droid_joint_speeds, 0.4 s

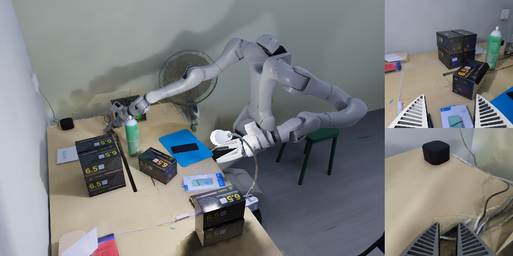R joints -28 5 11 -22 14 -20 -42, 812 -352 19, 60 -48 -64, -63 -78 0, 27. L joints 152 24 -60 -153 -54 32 -24, 375 315 213, 85 -33 -41, -37 -93 0, 75. Camera 841 1251 1062, -28 -78 -56, -94 34 0

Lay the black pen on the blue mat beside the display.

[0.04, 0.01, 0.08, 0.08, -0.09, 0.03, 0.03, 0.93, 0.00, 0.00, 0.00, 0.00, 0.00, 0.00, 0.00, 0.37]
